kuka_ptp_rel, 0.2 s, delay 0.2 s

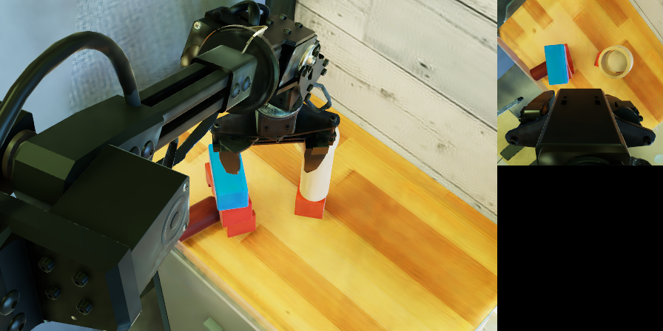R joints 22 8 22 9 49 -35, 297 136 154, 12 16 -98, 79 -62 0, 56. Camera 23 -139 670, 39 44 -81, 74 -67 0

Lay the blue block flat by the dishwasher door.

PTP_REL {A1 2.35, A2 1.72, A3 0.52, A4 -0.37, A5 -2.70, A6 1.22}
